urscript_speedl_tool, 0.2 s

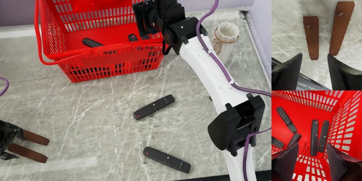R 32 637 568, -37 51 78, 90 -1 44, 56. L -391 820 200, 0 100 2, 35 -2 94, 54. Camera 870, 0 90 44, 100 0 0

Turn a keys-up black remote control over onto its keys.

speedl(in_tool([-0.024, -0.017, -0.116, 0.05, -0.16, -0.08]), a=5) # right
rq_move(100) # right
speedl(in_tool([-0.153, 0.127, -0.104, -0.58, 0.11, 0.33]), a=5) # left
rq_move(106) # left
